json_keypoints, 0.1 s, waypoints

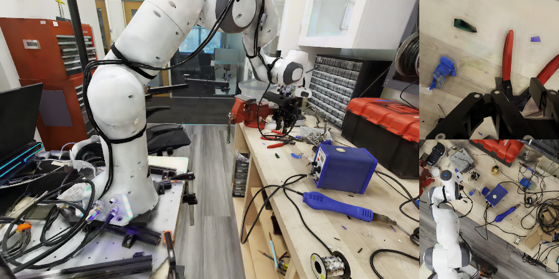R 570 403 91, -2 1 -100, -40 92 2, 40. Camera 209 -479 465, 2 90 -44, 100 -1 3
{"arm": {"points": [572.2, 401.2, 211.3, 581.6, 375.4, 90.6, 557.8, 430.4, 91.9]}}

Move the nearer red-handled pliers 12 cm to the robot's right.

{"arm": {"points": [577.7, 405.0, 207.6, 589.8, 377.4, 87.6, 566.1, 433.0, 87.7]}}
